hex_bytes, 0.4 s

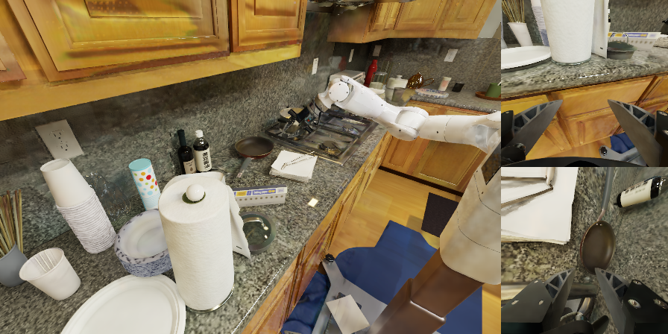R 178 456 952, -63 76 16, -74 -65 19, 32. L 52 581 154, -54 43 73, 81 1 59, 78. Camera 580, 0 57 82, 100 0 0

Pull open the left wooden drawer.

7FD8007FF80080080099952558393183B7E87EB000
